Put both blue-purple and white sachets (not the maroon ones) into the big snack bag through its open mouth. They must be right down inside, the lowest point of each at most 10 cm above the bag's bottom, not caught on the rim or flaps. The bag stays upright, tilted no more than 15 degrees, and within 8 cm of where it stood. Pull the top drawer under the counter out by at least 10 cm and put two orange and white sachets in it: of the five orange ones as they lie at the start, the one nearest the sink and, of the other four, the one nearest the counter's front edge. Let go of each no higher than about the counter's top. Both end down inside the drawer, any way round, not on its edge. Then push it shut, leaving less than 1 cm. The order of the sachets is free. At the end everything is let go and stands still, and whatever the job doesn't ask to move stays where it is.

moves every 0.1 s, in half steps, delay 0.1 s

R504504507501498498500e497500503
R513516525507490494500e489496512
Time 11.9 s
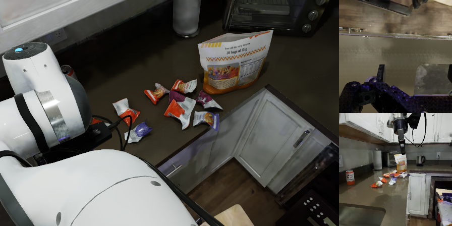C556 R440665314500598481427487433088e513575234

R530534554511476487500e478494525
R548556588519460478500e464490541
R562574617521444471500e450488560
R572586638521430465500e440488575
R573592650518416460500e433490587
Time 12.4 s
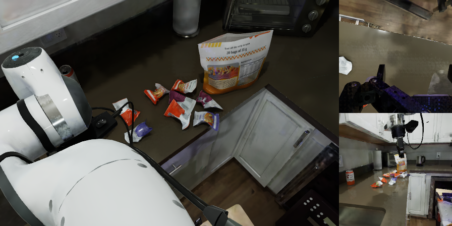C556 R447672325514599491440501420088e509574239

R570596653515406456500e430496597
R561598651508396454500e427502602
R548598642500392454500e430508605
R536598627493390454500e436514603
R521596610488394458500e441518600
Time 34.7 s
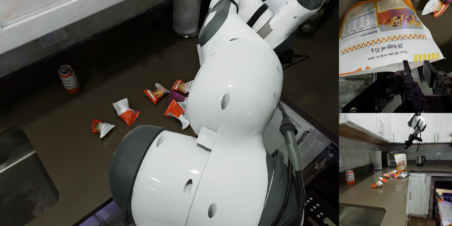C556 R552654412484586548401488488026e510578276

R471836338440534559500e535538579
R469726384461526544500e528528556
R431776307446542565500e543540565
R444686360462534548500e535530544
R403724290448548565500e553542554
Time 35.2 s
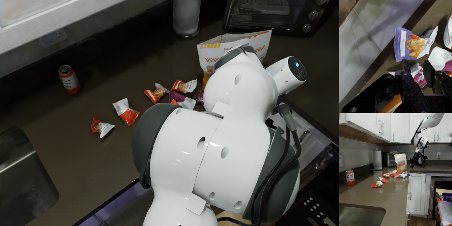C556 R547709383462590520410459515026e515584287

R426648355464536548500e542532538
R390660309454548559500e556542542
R377638308452552559500e559546541
R384606333459548553500e555542532
R423562397474534534500e541528520
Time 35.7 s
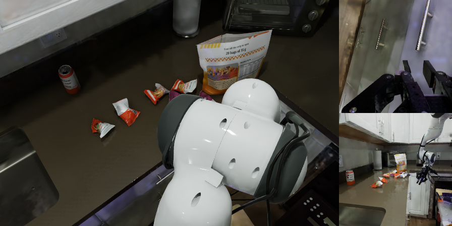C556 R529742346437577505435444551026e522591296

R461522465491522519500
R484498511500514508500
R492488523504510505500
R494488523505510505500
R496488522505510505500
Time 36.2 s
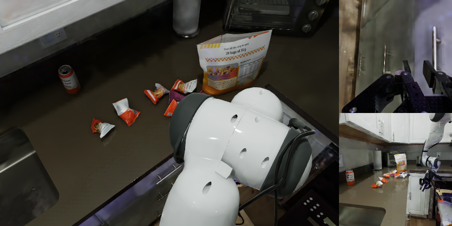C556 R522748335430571504446443562026e526594299

R499490519505508503500
R501492512503504503500
R502494506
hold
hold
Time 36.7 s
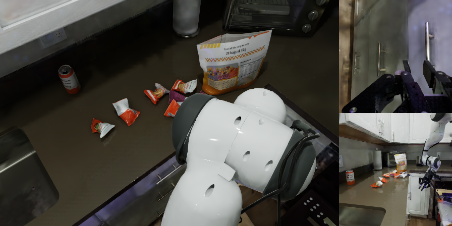C556 R522747337429570508449441563026e527594298

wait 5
R493506504
R484510509
R468518519
R454528530
R448536536
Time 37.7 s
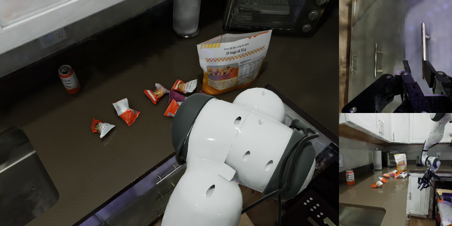C556 R519746339428568508450440562026e527594298

R444546539496500495500
R446552538496500493500
R450554535496500493500
R468546526496500495500
R474544520496500495500
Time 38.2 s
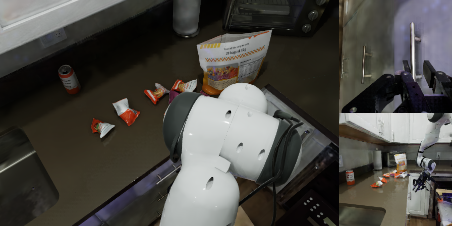C556 R507751346427568508450439562026e524597303

R482542516496500495500
R483542513498500494500
R484542511498500494500
R485540506498500494500
R487540504498500494500
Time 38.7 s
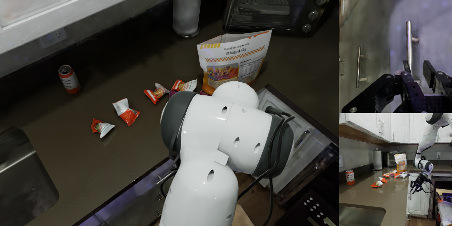C556 R503754348427568509451439563026e523599306

R488538503498498494500
R494536502500498492500
R494536502500498492500
R492536502500498494500
R494532500500498494500
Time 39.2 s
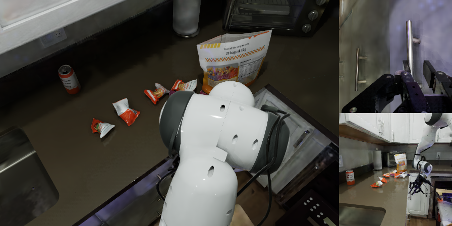C556 R500756349427568508451440564026e523601307

R499530498500498494500
R504528499500496494500
R504524499502496493500
R506524498502496493500
R505524496500496494500
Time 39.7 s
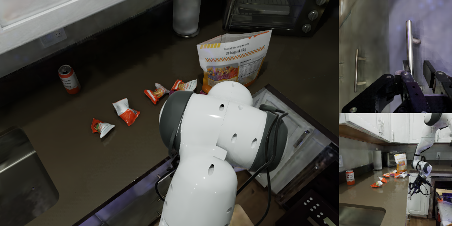C556 R499757350427568508451440564026e522602308

R503520497500498494500
R501516498
R502508499
hold
R504498501
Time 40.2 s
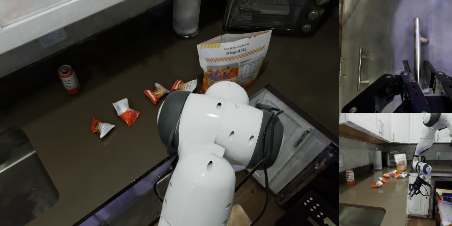C556 R499760349429570507449442563026e522603310

R504496501
R502496499
hold
R498496499
R498496499
R498496499
R498496499
R498496499
R499496498501500502474
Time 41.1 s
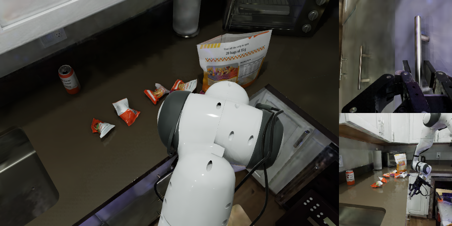C556 R500760349429570508449442563026e522603310

R499496498501500502474
R499496498501500502476
R501498496500500500486
R506500490500500500490
R509500487500500500490
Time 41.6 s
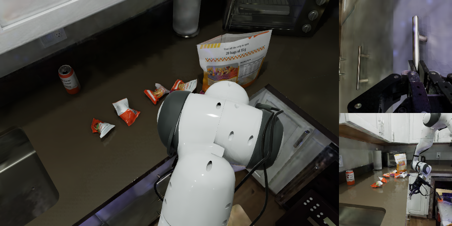C556 R500760350429570508449441563011e522603310

R516500477500500500490
R522500469
R535500455
R546500441
R553500431
R560500425
R563500420
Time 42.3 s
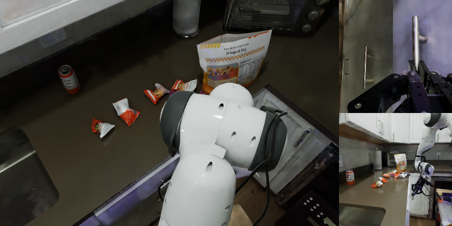C556 R504760345429570509450440563011e523603309

R565500419
R561500422
R555500428
R547500439
R540500449
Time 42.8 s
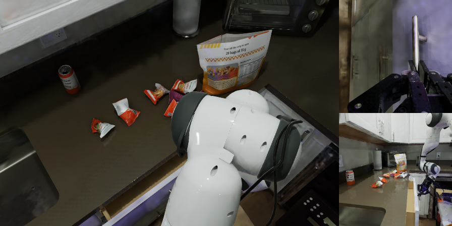C556 R513760334429569510450440563011e527602306

R533500455
R530500460
R527500463
R528500465
R526500466
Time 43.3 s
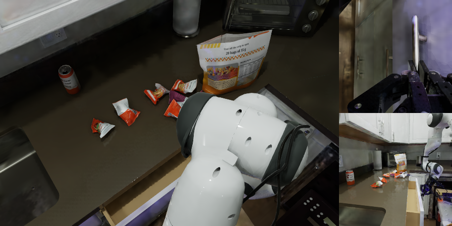C556 R516760329429569510450440563011e529601305

R522500469
R520500474
R515500479
R510500485
R510500485
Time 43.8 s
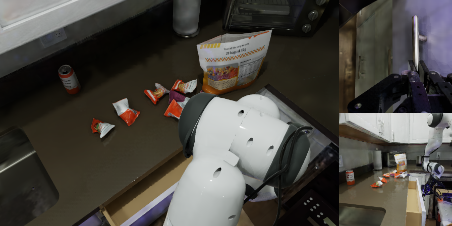C556 R517760328429569510450440563011e530601304

R510500485
R510500485
R510500485
R510500485
R509500487
R504500493
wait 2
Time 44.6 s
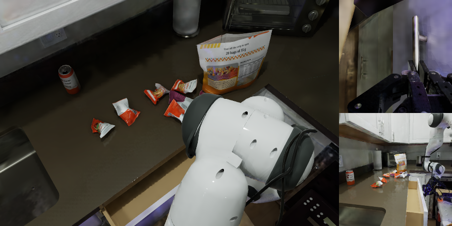C556 R519760326429569509450440562011e531601304

R497500503
R497500503
R497500503
R497500503
R495500504
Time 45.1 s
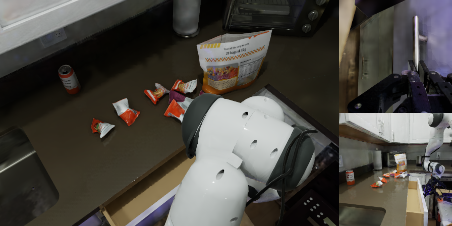C556 R519760326429570508449441563011e531601304

R495500504
R495500504
R497500503
R497500503498500501516
R497500503498500501516
R498500501501500502516
R502500499500498500508
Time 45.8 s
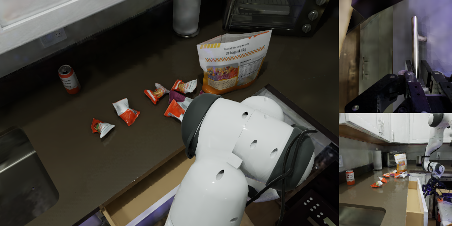C556 R519760326429570508449442563023e531601303

R528474496
R550448494
R553404497502498485500
R543368505503498472500
R517342510502496462500
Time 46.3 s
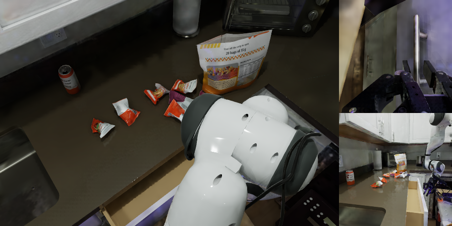C556 R525755325432573506446445564027e529596299

R495332512502492454500
R477348523506484457500
R471368531509478460500
R473406543512468470540
R476436555512460476540
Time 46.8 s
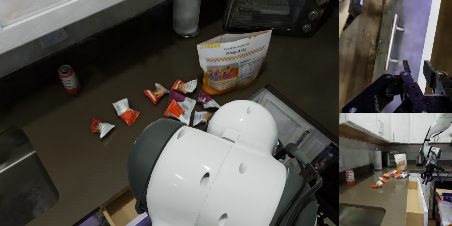C556 R525731331453588501428461557028e514578275

R479460566512454482540
R482474576510450485540
R485480587510448485540
R489482593510446485533
R490484596510444485524
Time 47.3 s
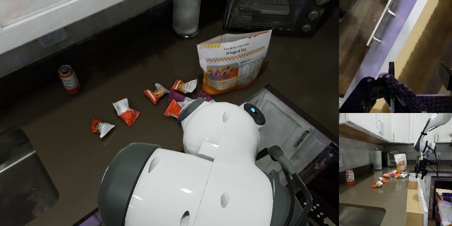C556 R520721343465594497411468532068e508576268

R490488596510442485516
R490490598508440485507
R490492598508440485500
R491492600506440486500
R490492598507440488500
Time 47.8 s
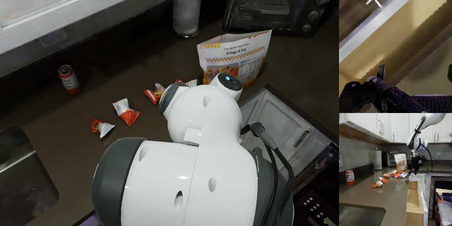C556 R516716359478597496402478499088e506577273

R490492598507440488500
R490492598504440486500
R490492598504440486500
R491494592503442487500
R495500570500454492500
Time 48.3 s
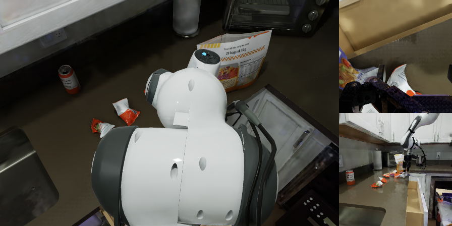C556 R513711376490599498407490466088e505579280

R498502559498460492500
R502502549498464492500
R502502545496466493500
R501502541496470493500
R503504534495474495500
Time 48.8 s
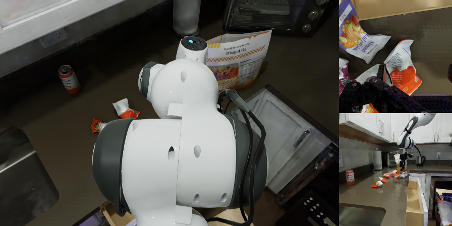C556 R510709387496600501415497448088e504581285

R504508530495478495500
R505508526495478497500
R507508523495480497500
R505508524495480495500
R506508521495482495500
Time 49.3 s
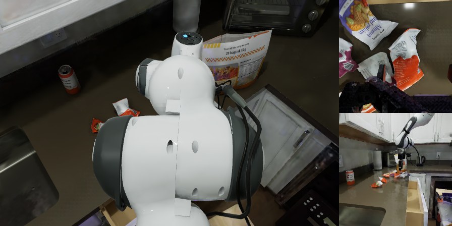C556 R510708391499600503420501440088e503582287

R505510517493484498500
R507512510491486498500
R510514507492490500500
R510514506492490500500
R509514504492490500500
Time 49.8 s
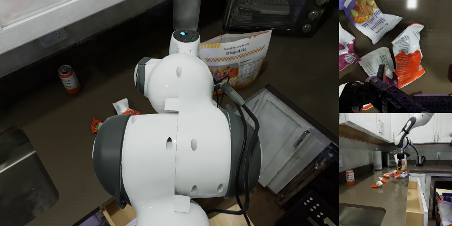C556 R509707393500600503422502437088e503583288

R509512504494492500500
R509508504
R507504502
hold
hold
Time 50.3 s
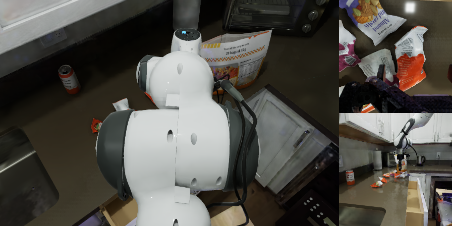C556 R510709394500600500425500434088e503584290

R498496499
R497496497
R497498497
R497498497
R497498497
R499498496
R499498496
R499498496
R499508496500498500483
R498518494500496500483
R498538492500492500485
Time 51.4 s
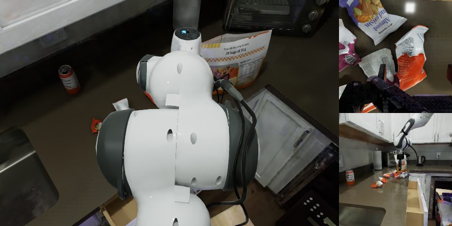C556 R510709394500600499425500433081e503585291

R498556492500488500495
R497572497502490499500
R499578502502492499500
R497576505504494501500
R498568509
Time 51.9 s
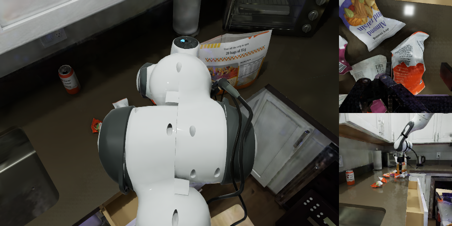C556 R510717392501600498428499430071e503586294

R498554509
R496540509
R496526507504500501460
R496518507502500501460
R496512507502500501460
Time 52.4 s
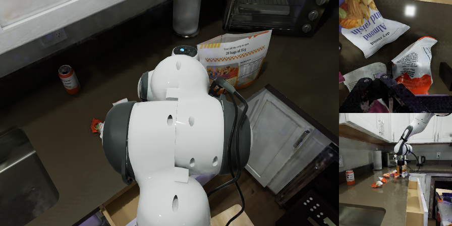C556 R510724392501600498429499429064e503589297

R496512507502500501460
R496512507502500501460
R496512507502500501460
R496512507502500501460
R496512507502500501460
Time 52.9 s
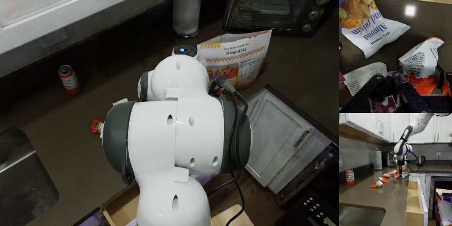C556 R510724392501600498429500429045e503589297

R496512507
R496512507
R496512507
R496512507
R496500507
R496486507
R495454505
R497424505
R505406495
R512398478
R513418473
